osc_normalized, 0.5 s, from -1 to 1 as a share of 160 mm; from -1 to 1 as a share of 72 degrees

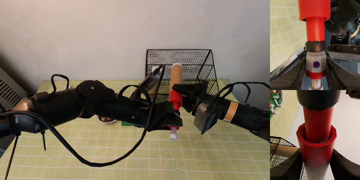R 276 -108 263, 63 76 -16, 4 17 98, 41. L 166 -73 263, -3 -88 -47, -17 -46 87, 27. Camera 20 22 548, 69 2 -73, 1 -100 -2

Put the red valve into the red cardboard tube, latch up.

[0.000, 0.000, 0.000, 0.000, 0.000, 0.000, 1.00, 0.199, -0.055, 0.001, 0.000, 0.000, 0.000, 0.53]
